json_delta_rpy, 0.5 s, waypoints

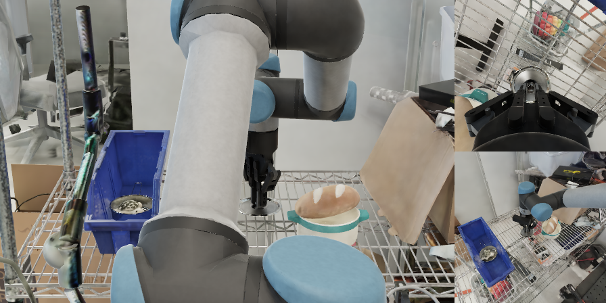R 778 61 49, 0 0 -100, 85 53 0, 16. Camera -595 68 665, 94 4 -35, 4 -100 0

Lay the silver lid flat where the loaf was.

{"arm": {"position": {"x": 84.7, "y": -106.4, "z": 0.0}, "rotation": {"roll": 0.4, "pitch": 0.0, "yaw": 0.0}, "grip": 0.00}}
